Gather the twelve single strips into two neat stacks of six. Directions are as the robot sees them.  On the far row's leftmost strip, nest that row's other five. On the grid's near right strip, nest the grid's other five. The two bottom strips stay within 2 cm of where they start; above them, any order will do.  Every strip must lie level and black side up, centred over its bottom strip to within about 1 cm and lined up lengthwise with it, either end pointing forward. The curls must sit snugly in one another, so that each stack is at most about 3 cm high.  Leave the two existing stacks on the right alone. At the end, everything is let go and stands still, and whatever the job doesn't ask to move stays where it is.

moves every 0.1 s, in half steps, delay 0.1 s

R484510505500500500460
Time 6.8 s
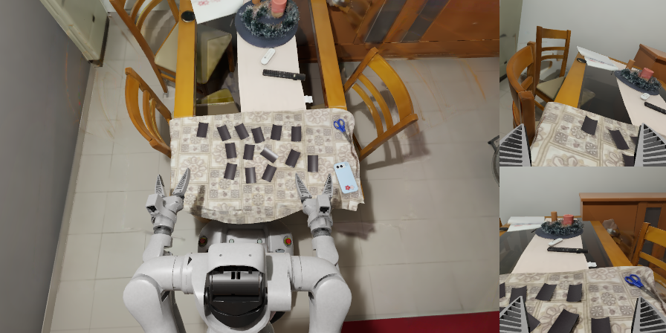C571 R562780334503534594600500497119e532734173 L422777335505533594592462509119e440734173

R470518509500500500460
R445534517496498500466
R426546521490496499491
R405566525485494498495
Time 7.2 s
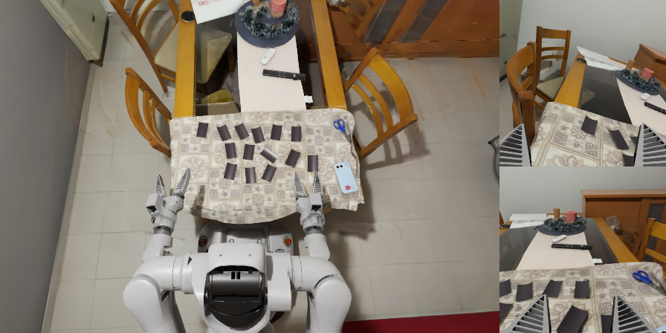C571 R554786336503536593600500497068e532736174 L422777335505533594592462509119e440734173

R393576525483494499500
R389582525480494498500
R392582523480494498500
R395584519482494497500
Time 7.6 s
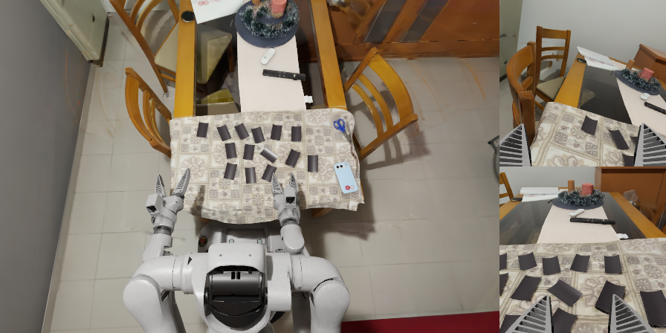C571 R532802339499549587600500501065e532746181 L422777335505533594592462509119e440734173

R395588517482494497500
R410580513483496499500
R452542510491498501500e486526534 Le500500500
R458538507493498500500
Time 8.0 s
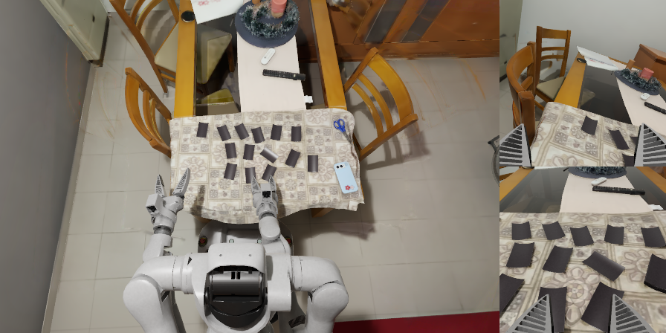C571 R513818341497559581600500505065e527755191 L422777335505533594592462509119e440734173

R450546502490498499500
R463532501493498500500e494514520 Le500500500
R473524505497500499500
R471524502
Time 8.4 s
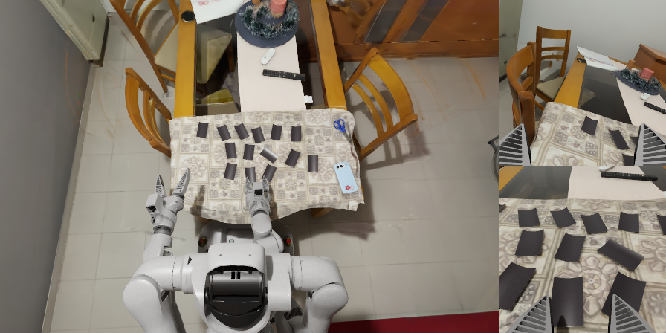C571 R506825341497563578600499505065e524758195 L422777335505533594592462509119e440734173

R471520502
R485506502
R491500501
R496498500
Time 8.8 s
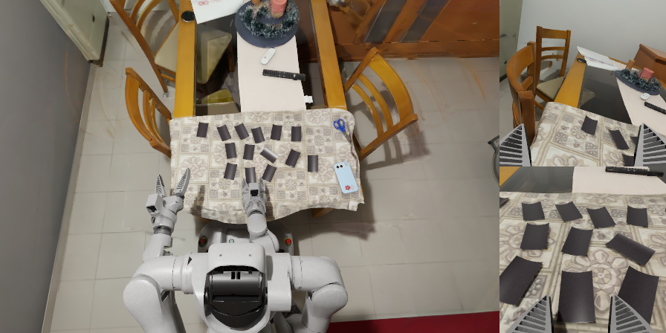C571 R503828341497563577600499505065e524758196 L422777335505533594592462509119e440734173

R496498500
R496498500
R496498500
R496498500
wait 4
R496506524
R492512545
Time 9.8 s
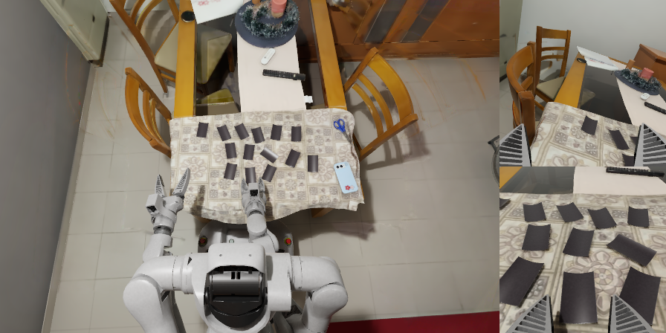C571 R502828342496563577600499506065e523759197 L422777335505533594592462509119e440734173

R497524549501498497500
R498532543
R501528525
R502518511
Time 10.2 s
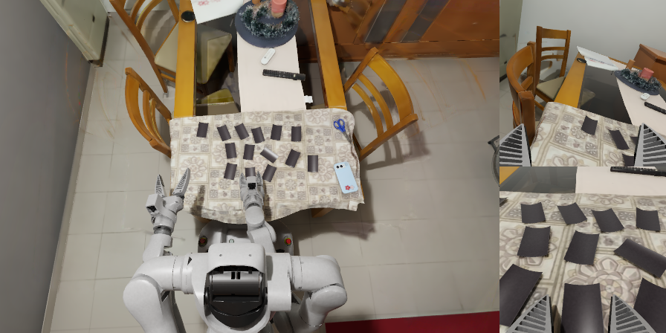C571 R500833350496563578600498507065e522763204 L422777335505533594592462509119e440734173

R504510502500500500470e510508505
R505506501500500500470e512508504
R508502502501502497487
R507502500499502498492
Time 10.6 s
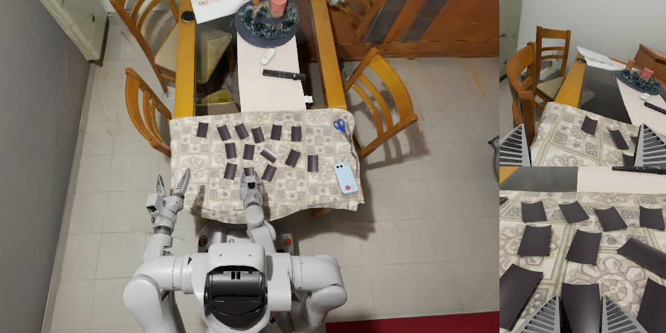C571 R500834351495563578600499507044e523764205 L422777335505533594592462509119e440734173

R504502500499500498492
R504502500499500498492
R503488501
R502474499
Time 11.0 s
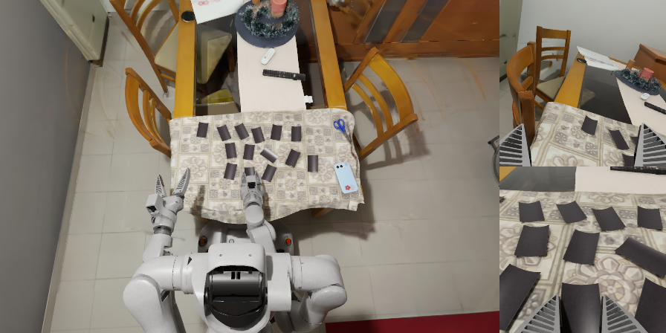C571 R500834351496563578600498506044e522764206 L422777335505533594592462509119e440734173

R500468500
R503470501
R503482501e508504502
R504492502e509506504
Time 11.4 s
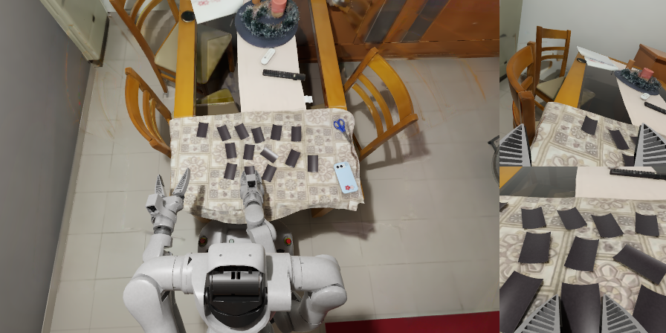C571 R500829350496563577600498506044e522764206 L422777335505533594592462509119e440734173

hold
hold
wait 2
R507498500500504500490
R514496501500510500490
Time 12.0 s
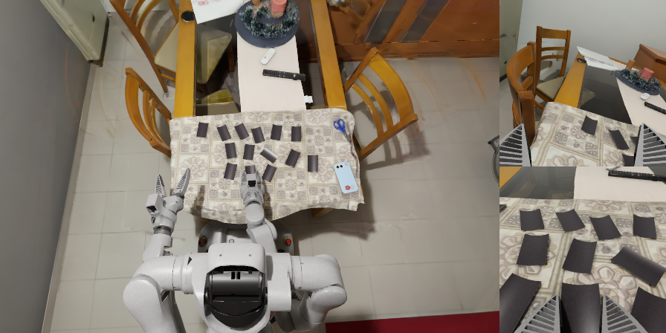C571 R501829351497563578600498506044e523764206 L422777335505533594592462509119e440734173

R509496499500508500490e497500502 Le500500500
Re512508504 Le500500500
R518500503500512500490
R518498503500512500490e496500505 Le500500500
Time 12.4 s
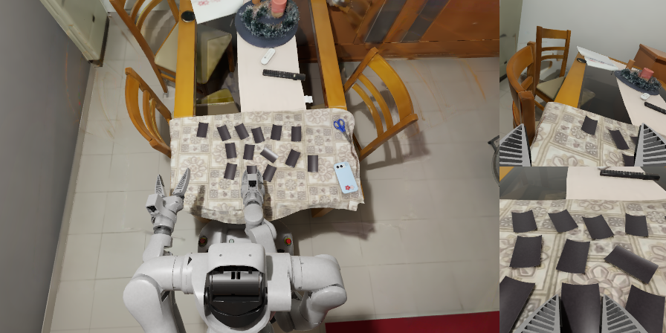C571 R503828351501563578600498500044e523764206 L422777335505533594592462509119e440734173

R523498503500518500490
R518498503501512497490e494500506 Le500500500
R504498502e507508508 Le500500500
Re519512507 Le500500500
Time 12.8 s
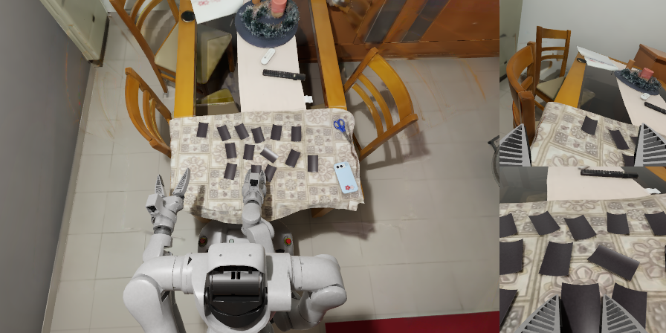C571 R507828351509563577600497491044e521764207 L422777335505533594592462509119e440734173

R524500504499516498490
R524500504499516498490e491500508 Le500500500
R507498503501506502490e509508506 Le500500500
R524496504502516499490
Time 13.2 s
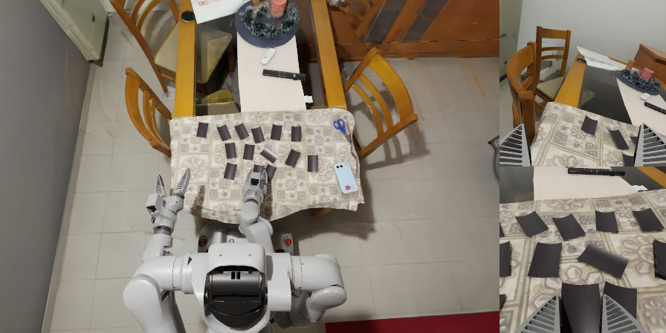C571 R510828351514564576599496484044e521765209 L422777335505533594592462509119e440734173

R526496505501516497490e488498507 Le500500500
R507498503500506500490e503506510 Le500500500
R521502504500514500490
R524500504502514499490e492500510 Le500500500
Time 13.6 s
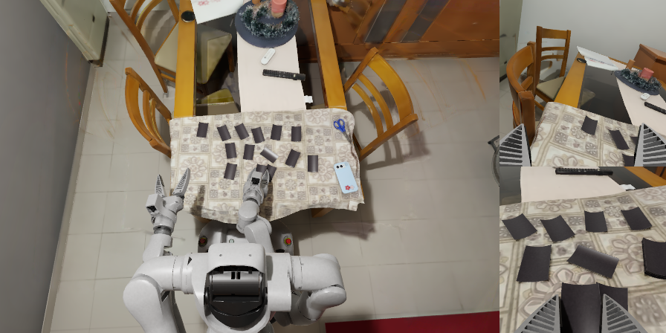C571 R514828351521564574597496476044e520766211 L422777335505533594592462509119e440734173

R532502506502522499490
R525502503499518498490e489502516 Le500500500
R526506505499518498490
R532508506502520499490
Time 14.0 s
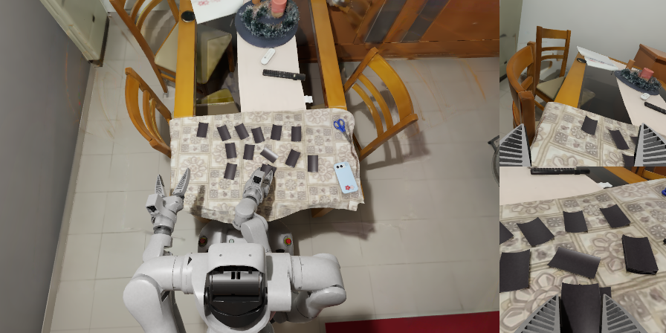C571 R518828351531564571593495464044e517765213 L422777335505533594592462509119e440734173

R528514504500514500490
R523516503500506500490
R514512503
R505510501
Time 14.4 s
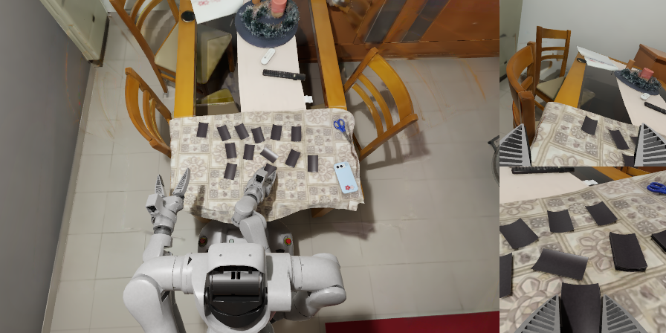C571 R522830351536563569590495458044e516765215 L422777335505533594592462509119e440734173

R504506500500500500514
R505506501500500500513
R504504500500502500510
R504502500
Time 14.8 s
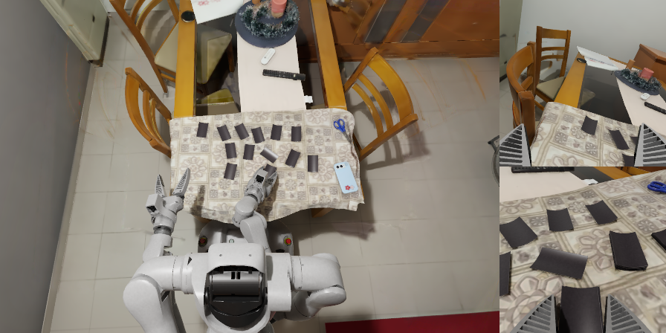C571 R523831351536563569590495458055e516765215 L422777335505533594592462509119e440734173

hold
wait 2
R503498501500500500510
R503496501500500500511
R501490502500494500506
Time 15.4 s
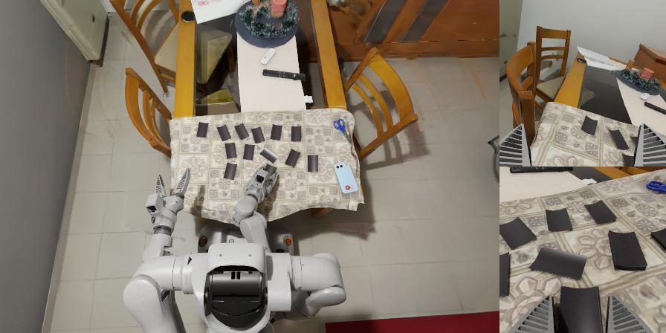C571 R523831352536563569590495457061e516766215 L422777335505533594592462509119e440734173

R501486502499490498500
R503484505499474498500e526504482
R502484508498458501500e553514479
R512486504497454499500
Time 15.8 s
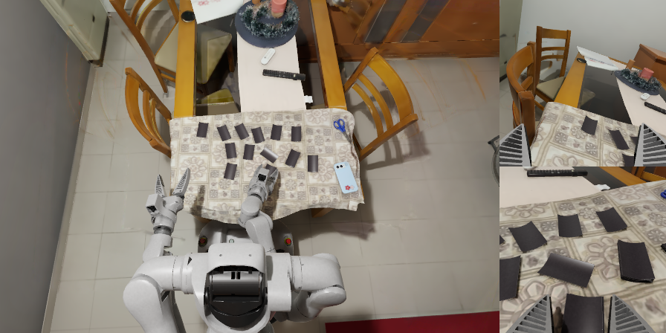C571 R523828354526563573595496470064e521767214 L422777335505533594592462509119e440734173

R510486508497454499500
R511488514499454498500
R511488519500454500500
R511492519499454498500
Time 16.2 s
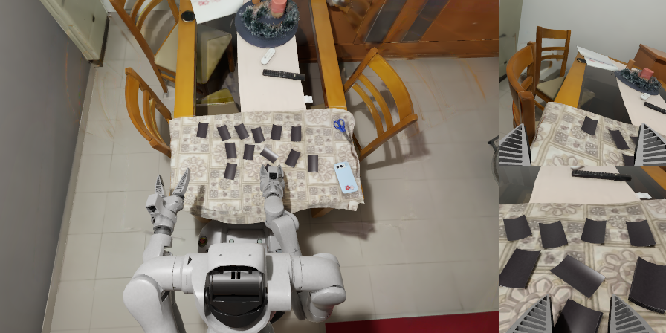C571 R525826357501565576600497501064e539772215 L422777335505533594592462509119e440734173

R511494519501452497500
R511496519501452497500
R514498519499454498500
R515500521499454498500
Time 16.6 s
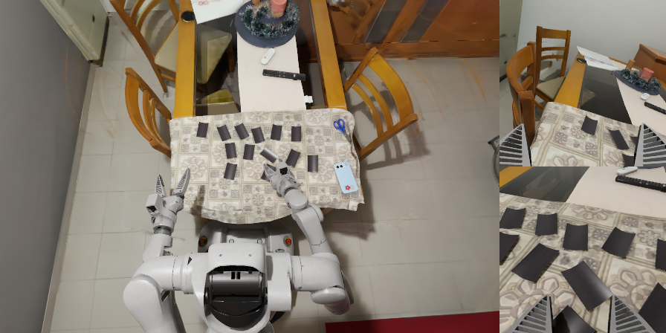C571 R526825361476565572594498534064e564773224 L422777335505533594592462509119e440734173

R519500524501454497500
R518500522501454497500
R521498523501454497500
R521498523502460499500
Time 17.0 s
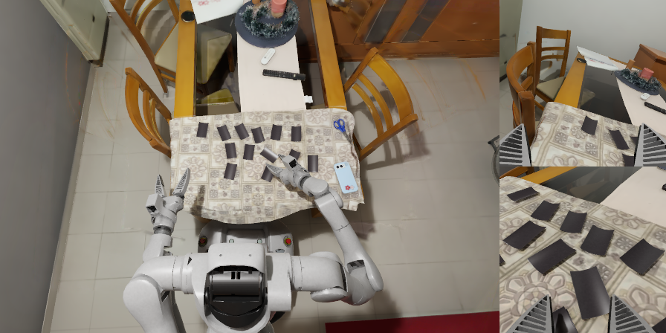C571 R527825365453565560578499562064e585767235 L422777335505533594592462509119e440734173

R517500520500464500500
R513500518499478498500
R517498520502490496500
R506500510
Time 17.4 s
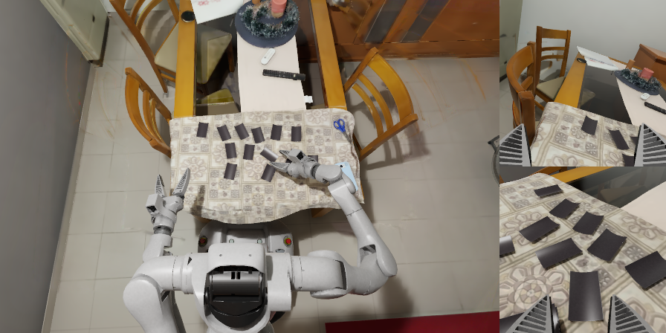C571 R530825369442565549564499577064e594761245 L422777335505533594592462509119e440734173

R504504502
R500504500
R499506498
R501504497
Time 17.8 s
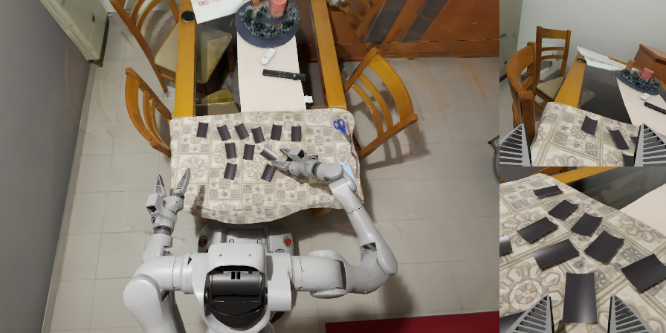C571 R530825370442565549563499577064e595760246 L422777335505533594592462509119e440734173

R501504497
R501504497
R499504498
hold
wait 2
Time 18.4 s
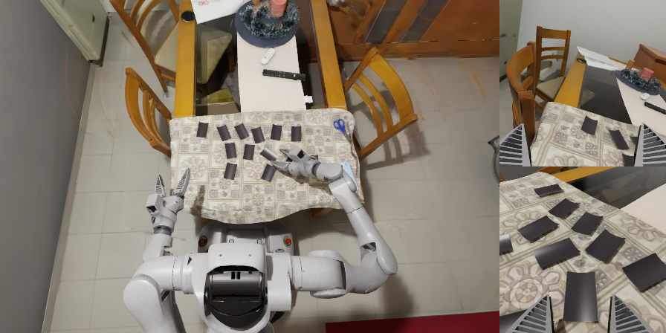C571 R530825370442565549563498578064e594760247 L422777335505533594592462509119e440734173

R487506510
R475510520
R464516533
R461522540503502498500
R473526533
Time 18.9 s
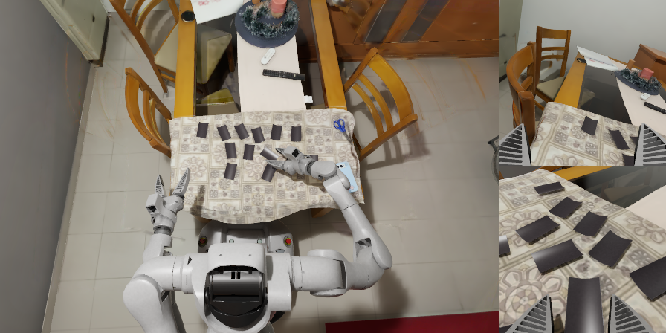C571 R525829373442565548562498578064e591763250 L422777335505533594592462509119e440734173

R486528520
R495520510
R497512507
R500504504500502500471
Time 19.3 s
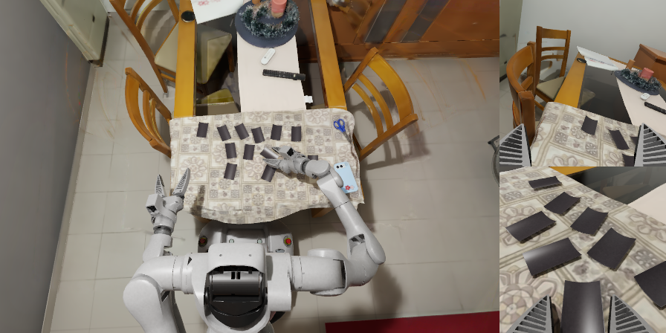C571 R522834376442565549563497578064e588765253 L422777335505533594592462509119e440734173

R499500503500500500471
R501500502500500500487
R500500500500500500492
R500500500500500500492
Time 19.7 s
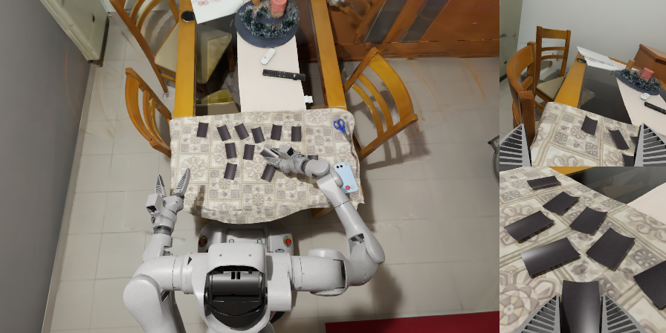C571 R522835377442565549563497578044e588765253 L422777335505533594592462509119e440734173

R500500500500500500492
R500486500
R500472500
R501466502
R500470500
R498480501
